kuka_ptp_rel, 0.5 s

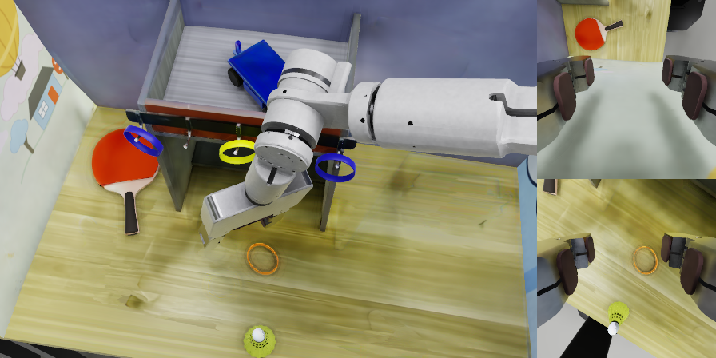R joints -5 102 153 65 -91 52 48, 441 63 129, 16 19 -97, 51 -86 -8, 101. L joints 143 -53 4 62 -111 -120 -122, 427 433 514, -1 -3 -100, -100 0 1, 102. Camera 61 -51 1092, 45 7 -89, 15 -99 0

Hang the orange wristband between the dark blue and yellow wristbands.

R: PTP_REL {A1 -9.44, A2 -1.13, A3 3.47, A4 -1.65, A5 -9.95, A6 5.93, A7 -8.17}
R: GRIP(100.7)
